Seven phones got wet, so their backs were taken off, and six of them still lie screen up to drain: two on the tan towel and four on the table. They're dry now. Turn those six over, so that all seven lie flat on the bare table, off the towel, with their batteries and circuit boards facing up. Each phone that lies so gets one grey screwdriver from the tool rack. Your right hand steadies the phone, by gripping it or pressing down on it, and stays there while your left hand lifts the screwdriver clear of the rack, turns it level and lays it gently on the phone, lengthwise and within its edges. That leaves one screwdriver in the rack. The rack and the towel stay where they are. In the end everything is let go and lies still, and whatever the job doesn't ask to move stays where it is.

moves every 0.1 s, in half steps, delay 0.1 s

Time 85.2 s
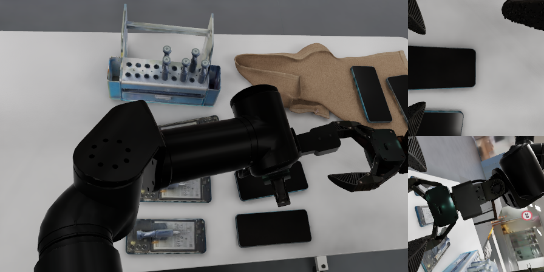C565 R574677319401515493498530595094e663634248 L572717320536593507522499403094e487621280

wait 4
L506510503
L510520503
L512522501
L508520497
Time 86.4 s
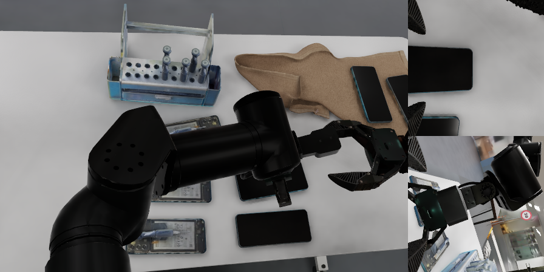C565 R575677319401515493498530595094e663634248 L575721321536593508522500402094e490623280

L502516498
L502510496498500502461
L500506496498500502461
L500504498500500500465e501512494
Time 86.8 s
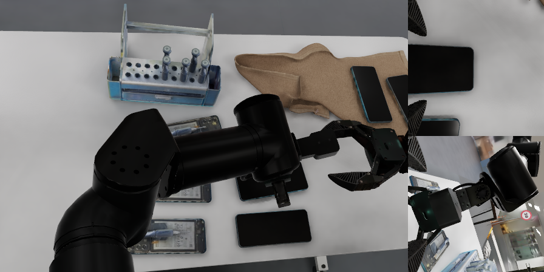C565 R575677319401515493498530595094e663634248 L575723321536593508522500402076e491624279

L498502500500500500479e499512494
L501502494498500500482
L501502494498500500482
L500502498500500500482
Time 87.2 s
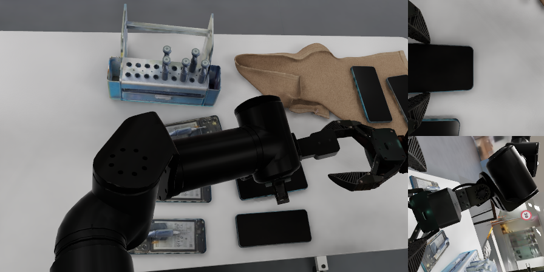C565 R575677319401515493498530595094e663634248 L575723321536593508522500402074e491625279

hold
hold
L500476500
L498452500
R500500502500500504500 L503444506500498486490
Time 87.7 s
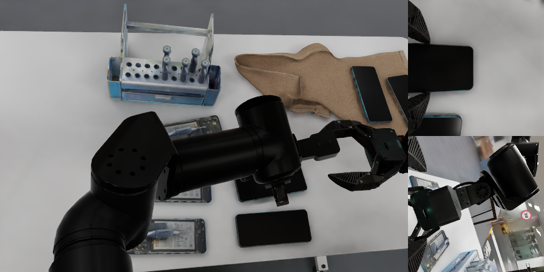C565 R575677319401515493498530595094e663635248 L574721320535594507522499402074e487625278

R500500502499500506500 L505452509503496472490
R500500500497502508500 L492462505502494464490
R502498500497502508500 L492460499500496462490
R502500502497502510500 L486452500500496462490
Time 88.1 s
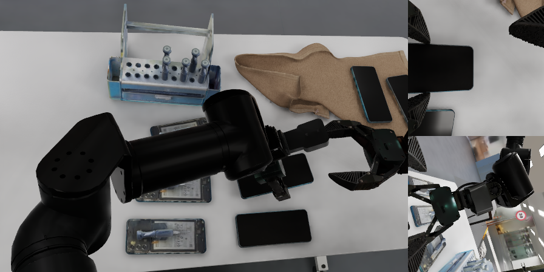C565 R575677319401510494497531595094e661636248 L573712321555583509524494403074e474626275

R500498504497502510500 L484448504500494460490e418524451
R500498504497502510500 L482448504500494460490e426526446
R500496504497502512500 L480446502500494462490
R498496504495502513500 L478444504500494462490
